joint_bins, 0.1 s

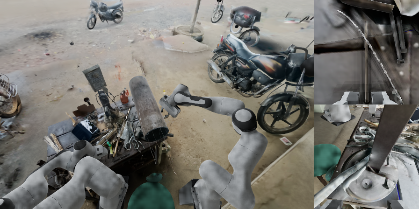R joints 140 -64 -109 -107 -23 119 -49, 516 -16 165, -43 50 -75, 77 64 0, 45. L joints -27 -52 114 -169 107 130 2, 159 492 26, -2 2 -100, 47 -88 -3, 13. Camera -109 10 1072, 62 3 -78, 5 -100 0

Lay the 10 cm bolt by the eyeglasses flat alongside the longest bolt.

128 128 128 128 128 128 128 152 126 127 130 129 130 128 127 44
